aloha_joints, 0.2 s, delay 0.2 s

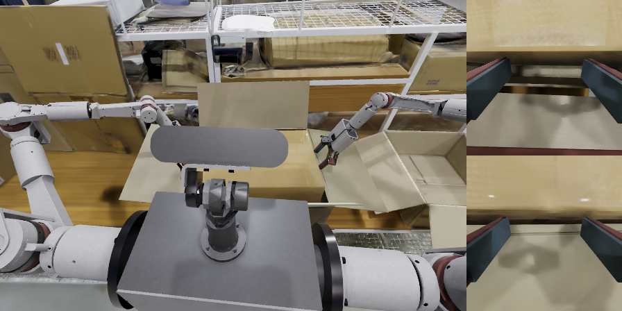R joints 22 54 -37 -82 130 55 -68, 590 -287 282, 8 37 -92, 99 6 11, 74. L joints -22 51 20 -111 -106 58 20, 555 198 279, 12 -35 -93, -99 -8 -10, 73. Torso joints 631. Base. Head 0 47. Camera -113 -43 981, 71 10 -70, 10 -99 -3
[-0.386, 0.884, 0.341, -1.930, -1.855, 1.008, 0.353, 0.94, 0.383, 0.936, -0.646, -1.425, 2.273, 0.959, -1.181, 0.95, 0.631, 0.000, 0.000, 0.000, 0.001, 0.818]

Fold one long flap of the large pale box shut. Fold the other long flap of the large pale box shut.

[-0.387, 0.859, 0.338, -1.938, -1.860, 1.009, 0.381, 0.93, 0.382, 0.919, -0.644, -1.425, 2.278, 0.961, -1.185, 0.93, 0.631, 0.000, 0.000, 0.000, 0.001, 0.819]
